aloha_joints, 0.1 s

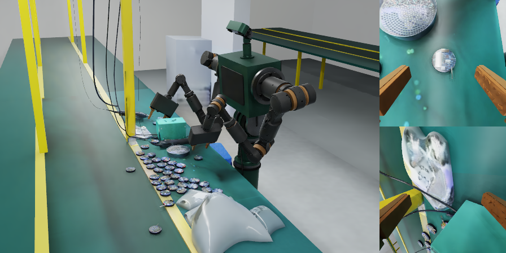R joints 120 -115 90 132 -29 -119 -108, 353 -428 82, 55 0 -83, -83 2 -55, 72. L joints -84 -126 151 -128 11 126 42, 254 24 77, -1 -54 -84, -100 1 0, 61. Camera 921 1670 832, -33 -88 -34, -94 35 0
[-1.471, -2.199, 2.640, -2.234, 0.200, 2.191, 0.734, 0.85, 2.096, -2.014, 1.564, 2.308, -0.503, -2.071, -1.886, 1.00]

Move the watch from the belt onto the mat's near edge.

[-1.488, -2.212, 2.633, -2.248, 0.197, 2.212, 0.733, 0.85, 2.098, -2.010, 1.569, 2.311, -0.498, -2.074, -1.889, 0.99]
